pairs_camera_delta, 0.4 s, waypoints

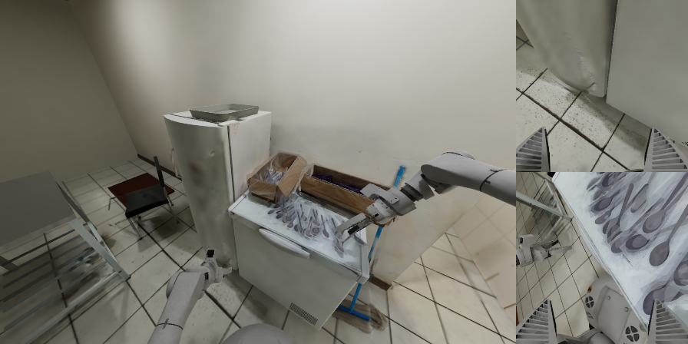R 355 241 589, -63 67 40, 73 33 60, 119. L -208 517 765, -1 48 88, 100 0 0, 119. Base. Camera 663, 1 -86 -52

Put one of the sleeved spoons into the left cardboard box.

R: position x=+0 y=+0 z=+0 | L: grip=-1 | base forward=+18 left=-9 turn_left=+1.6
